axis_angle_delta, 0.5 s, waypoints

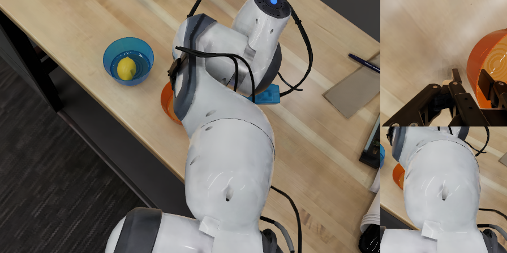R 621 309 27, -20 18 -96, -71 65 27, 30. Camera 204 39 1002, 31 25 -92, 62 -78 0

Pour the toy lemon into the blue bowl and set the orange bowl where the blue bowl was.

position: 0.0 -0.3 1.0; rotation: -0.92 0.00 0.39 0.1; gripper: 3.0
